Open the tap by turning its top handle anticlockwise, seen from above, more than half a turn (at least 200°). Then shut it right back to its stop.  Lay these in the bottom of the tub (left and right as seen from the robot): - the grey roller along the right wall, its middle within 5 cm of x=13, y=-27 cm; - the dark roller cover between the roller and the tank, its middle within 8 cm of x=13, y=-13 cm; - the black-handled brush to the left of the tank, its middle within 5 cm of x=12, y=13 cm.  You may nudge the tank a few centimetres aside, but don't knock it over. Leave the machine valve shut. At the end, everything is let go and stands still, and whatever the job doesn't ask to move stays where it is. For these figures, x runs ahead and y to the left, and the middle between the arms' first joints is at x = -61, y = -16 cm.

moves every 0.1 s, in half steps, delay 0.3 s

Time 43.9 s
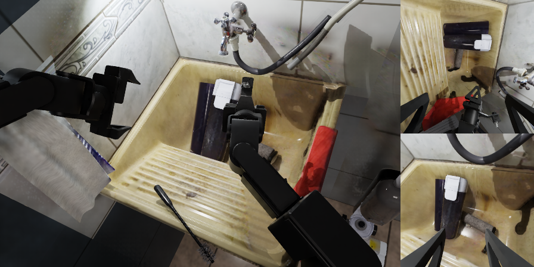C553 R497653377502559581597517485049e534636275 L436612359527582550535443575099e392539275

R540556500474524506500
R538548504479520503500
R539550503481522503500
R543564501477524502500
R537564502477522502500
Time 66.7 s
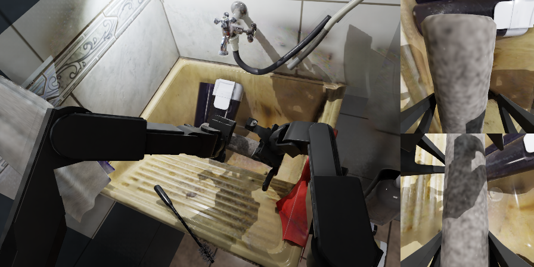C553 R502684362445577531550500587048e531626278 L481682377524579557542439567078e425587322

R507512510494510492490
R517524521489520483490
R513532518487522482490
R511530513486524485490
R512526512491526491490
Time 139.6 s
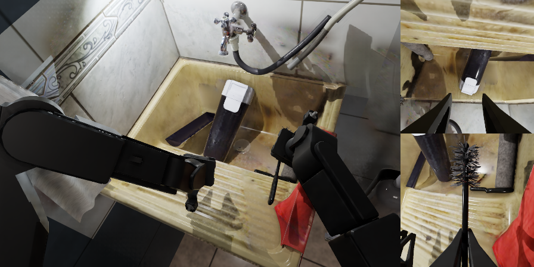C553 R517668347466587536579547461007e550624256 L468674351520576561405501531039e421570312

R495498498
R495494498
R495496498
R497498499
hold
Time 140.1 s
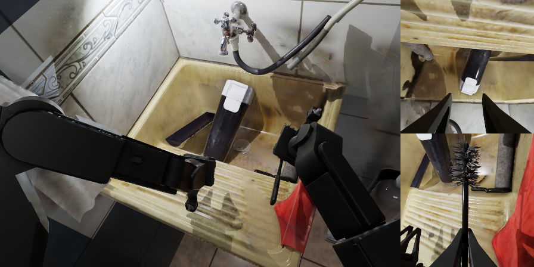C553 R517665347466586538579548462007e552624254 L468674351520576561405501531039e421570312

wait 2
L502502504e503502501
L505510511498504501500e504508505
L510518524496508502500e507516510
L514528542495508504500e511526517
L508540558495508507500e514538524
L506546566494510510500e517544525
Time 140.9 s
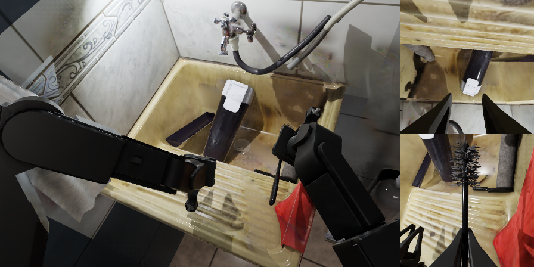C553 R516664346465586538579549463007e552624254 L469674351522577559406502534039e422571313

L497548575494512514500e517546525
L489552581494514519500e516552528
L476554583494514525500e516556528
L464554585497514530500e516560528
L453552585497514535500e517560525
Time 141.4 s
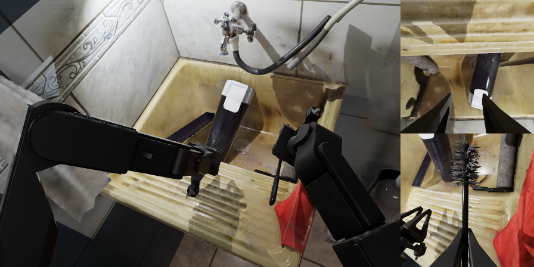C553 R516664346465586538579549463007e552624254 L471684362522584549412496547039e425579317

L442548582497512539500e515560522
L433540582501512542500e512558521
L430532575502510541500e511556517
L429524568502506541500e510552515
L433518559503504538500e509546513
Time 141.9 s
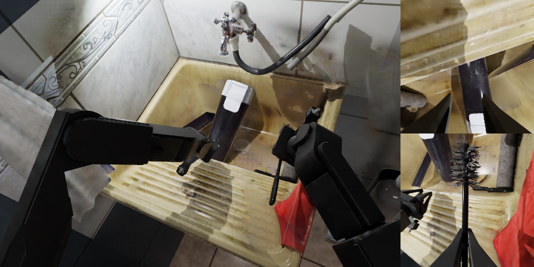C553 R516664346465586538579549463007e552624254 L461697378501591541426473562039e428592323

L445512551504502531500e505540511
L455506540503502525500e504530507
L471502527503500516500e503520505
L484500517504500507500e501510502
L494504510
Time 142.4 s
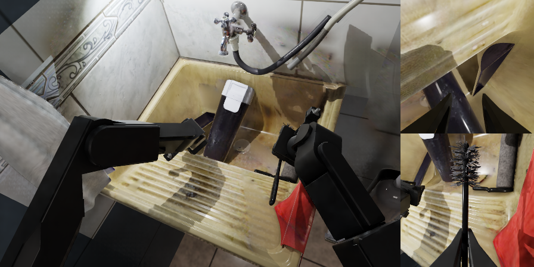C553 R516664346465586538579549463007e552624254 L446701390474587541443452566039e430602326

L492504506
L492504506
L492504506
L492504506
L495504504
L497502504
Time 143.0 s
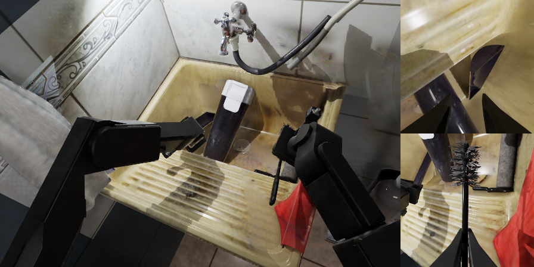C553 R517664346465586538579549463007e552624254 L444701392471586542445449566039e430603326

hold
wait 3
L494516510498498501500e502520504
L482552531496496502500e507562510
L474582546498494501500e509600513
L475574539499494503500e507592510
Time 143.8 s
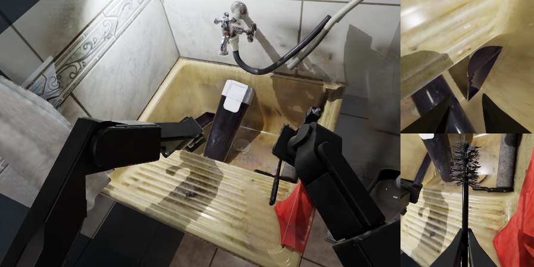C553 R517664346465586538579549463007e552624254 L443702393470586542445448566039e430606327

L489530523e502546504
L500496513e500510500
L502494513
hold
hold
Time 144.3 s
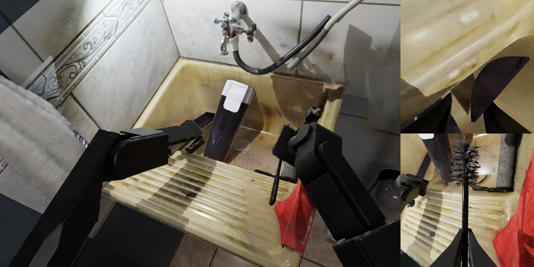C553 R517664346465586538579549463007e552624254 L439715400468586540446449566039e432619329

L501500497499498498461
L499500498499498498461
L502500499500500500475
L502500499500500500495
hold
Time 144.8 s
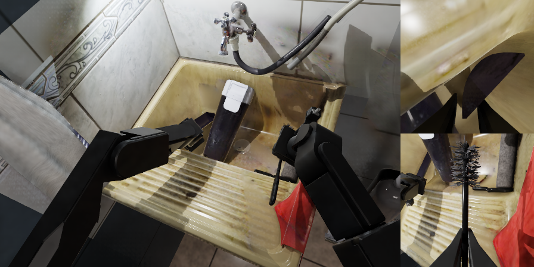C553 R517664346465586538579549463007e552624254 L439714401468586540445449566015e432620329

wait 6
L504490498501498497498e500488500
L512464497501496488498e498460496
L524426490501492479498e496420491
L530374488503490474498e489376481
L535342481504486467498e482348469
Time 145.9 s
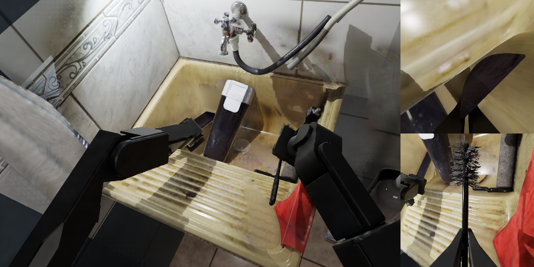C553 R517664346465586538579549463007e552624254 L440714401469586540442450564003e431617328

L530326465505484464498e474336452
L519328448505482464498e467336438
L506336430503482465498e460342424
L493350423503482470498e454358416
L484368421503482474498e453376414
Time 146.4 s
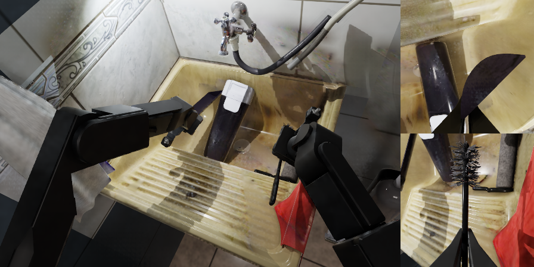C553 R517664346465586538579549463007e552624254 L449683395492592539421470553003e428590321

L479394426502484477498e456400419
L478426437501488484498e463428434
L477458458501492493498e475456459
L485486478e487480482
L490498489
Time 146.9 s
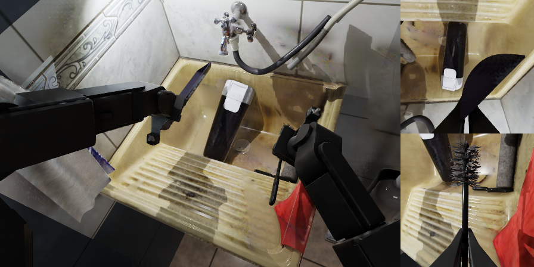C553 R517664346465586538579549463007e552624254 L450649380511590542408493538003e419561303

L493498495
L493496495
L493496495
L495494498
L498492501
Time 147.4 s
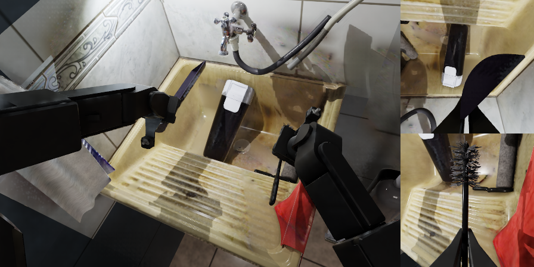C553 R517664346465586538579549463007e552624254 L449646376511590543407495536003e417556299

L498496501
hold
hold
hold
hold
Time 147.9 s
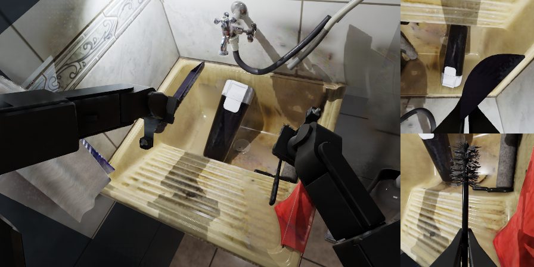C553 R517664346465586538579549463007e552624254 L448646376511590543407495536003e417556299

L509504500500504500498e501504506
L529520506498512501498e508518521
L562546512495524503498e518540542
L596580513490536503498e532568565
L615604517487542502498e541592578
L619612515488544503498e541606580
L618618513489544501498e541620578
L612626505488542499498e539630570
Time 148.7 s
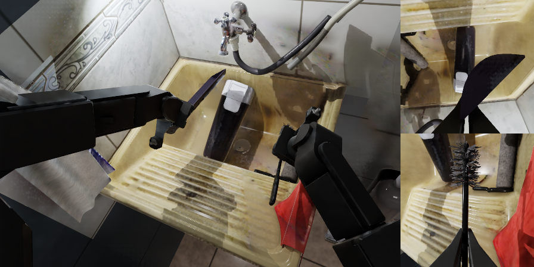C553 R517664346465586538579549463007e552624254 L458656377515592537416493554003e419564306

L591634504490536503498e535638563
L572634501490530503498e530642552
L555630498492526502498e522636540
L536618500494518505498e518624527
L523600498493512504498e513608518
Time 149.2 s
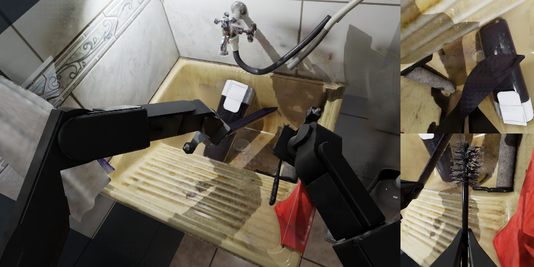C553 R517664346465586538579549463007e552624254 L480687377520596520444494582003e427592323

L515578499496508502498e509582509
L512546501e508552503
L513520500e506526499
L513506498
L513504498
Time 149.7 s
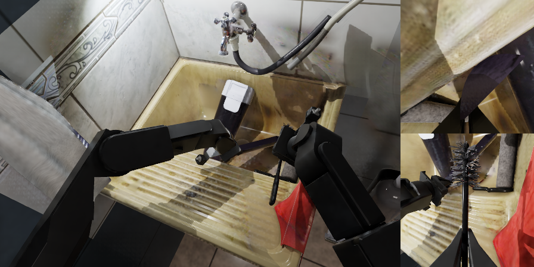C553 R517664346465586538579549463007e552624254 L483712376516598512457496590003e429616330

L510504497
L511504499
L512504497
L510504497
L507508492
L507506492
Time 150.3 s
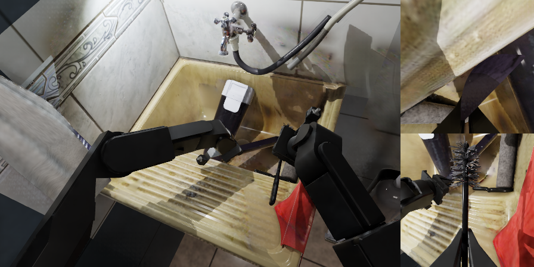C553 R517664346465586538579549463007e552624254 L483712377517598512457496590003e429618330

L504504494
hold
hold
hold
L500500500500500500540
